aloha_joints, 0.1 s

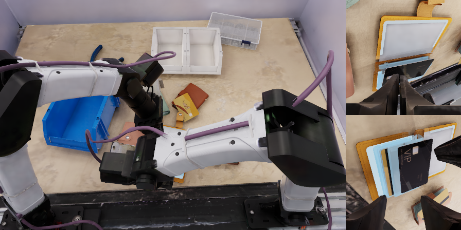R joints 81 107 69 -50 31 6, 128 -19 59, 51 -4 -86, 83 -25 50, 46. L joints -42 107 69 -37 19 -43, 212 5 51, -6 -40 -91, -2 -92 40, 0. Camera -119 -15 702, 53 -2 -85, -4 -100 0
[-0.736, 1.875, 1.206, -0.652, 0.331, -0.744, 0.00, 1.417, 1.868, 1.212, -0.875, 0.543, 0.106, 0.55]

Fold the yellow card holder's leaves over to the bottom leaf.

[-0.736, 1.917, 1.184, -0.594, 0.335, -0.748, 0.00, 1.417, 1.868, 1.212, -0.875, 0.543, 0.106, 0.56]
